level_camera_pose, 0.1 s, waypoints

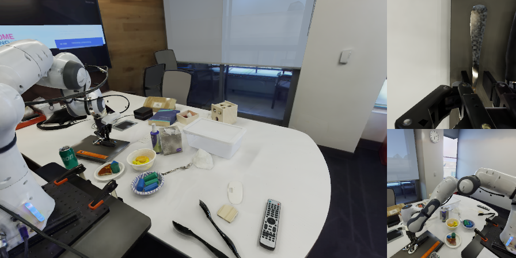R -606 615 1084, 0 100 0, -34 0 -94, 24. Camera 642, -2 46 89, 100 4 0
R349654521500600500466500406024

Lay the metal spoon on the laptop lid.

R349652521499600500465500406024
